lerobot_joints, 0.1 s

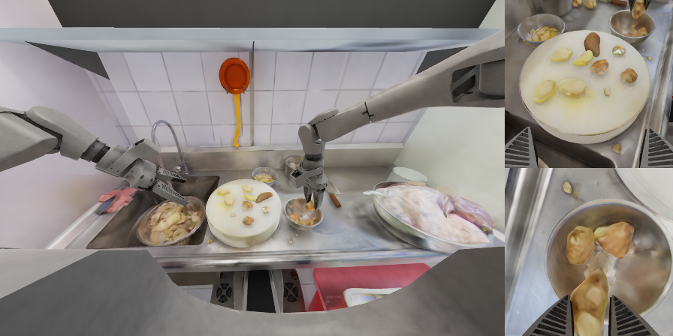R joints 33 -40 -136 -110 23 -34 64, 212 -248 131, -4 -20 -98, 91 39 -12, 41. L joints 110 72 -41 -122 -29 48 -76, 161 278 259, 27 -56 -78, -90 -43 0, 119. Base. Camera -233 24 617, 84 0 -55, 0 -100 -1
{"right_j1.pos": 32.7, "right_j2.pos": -39.8, "right_j3.pos": -136.5, "right_j4.pos": -110.1, "right_j5.pos": 22.6, "right_j6.pos": -33.7, "right_j7.pos": 64.1, "right_grip.pos": 34, "left_j1.pos": 109.7, "left_j2.pos": 72.4, "left_j3.pos": -40.6, "left_j4.pos": -122.3, "left_j5.pos": -29.5, "left_j6.pos": 48.3, "left_j7.pos": -76.2, "left_grip.pos": 99, "forward.pos": 0.0, "left.pos": 0.0, "turn_left.pos": 0.0}

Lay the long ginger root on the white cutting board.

{"right_j1.pos": 32.7, "right_j2.pos": -39.8, "right_j3.pos": -136.0, "right_j4.pos": -109.6, "right_j5.pos": 23.3, "right_j6.pos": -33.9, "right_j7.pos": 63.7, "right_grip.pos": 0, "left_j1.pos": 109.7, "left_j2.pos": 72.4, "left_j3.pos": -40.6, "left_j4.pos": -122.3, "left_j5.pos": -29.5, "left_j6.pos": 48.3, "left_j7.pos": -76.2, "left_grip.pos": 99, "forward.pos": 0.0, "left.pos": 0.0, "turn_left.pos": 0.0}
